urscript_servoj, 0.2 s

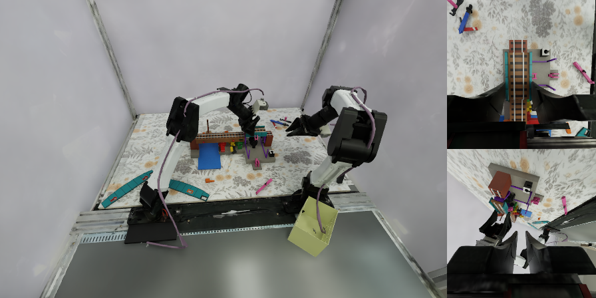R joints -22 74 65 -73 -32 65, 240 -270 198, 31 46 -83, -94 -1 -35, 18. L joints -43 134 123 -44 32 36, 363 -134 129, 0 -72 -70, -100 0 -1, 58. Camera -381 67 707, 73 -6 -69, -8 -100 0
servoj([-0.3815, 1.2915, 1.1278, -1.2742, -0.5589, 1.1396]) # right
rq_move(201) # right
servoj([-0.7582, 2.3306, 2.1503, -0.7718, 0.5572, 0.6333]) # left
rq_move(85) # left

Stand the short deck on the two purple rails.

rq_move(200) # right
servoj([-0.7608, 2.3296, 2.1402, -0.7576, 0.5564, 0.6326]) # left
rq_move(204) # left
